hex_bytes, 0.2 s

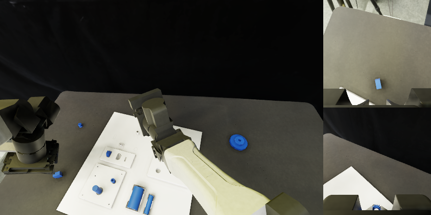R -71 499 336, -41 46 79, 89 0 46, 13. L -338 483 167, -44 89 -8, -17 1 99, 31. Camera 569, -2 78 63, 100 3 0

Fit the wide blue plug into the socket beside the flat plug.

7CA7FE817800800800FFF7F080B8B784E80F73592F
